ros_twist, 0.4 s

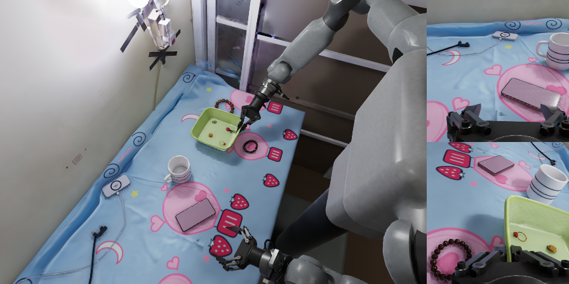R 396 -237 63, 27 76 -58, 93 -7 35, 8. L 302 211 129, 82 -12 -57, -15 -99 0, 89. Camera 266 370 979, 19 -49 -85, -93 -37 1

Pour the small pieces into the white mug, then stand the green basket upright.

right_twist: {linear: {x: 0.004, y: 0.001, z: 0.007}, angular: {x: 0.00, y: -0.01, z: 0.00}}
right_gripper: {position: 0.000}
left_twist: {linear: {x: 0.000, y: 0.000, z: 0.000}, angular: {x: 0.00, y: 0.00, z: 0.00}}
left_gripper: {position: 0.089}
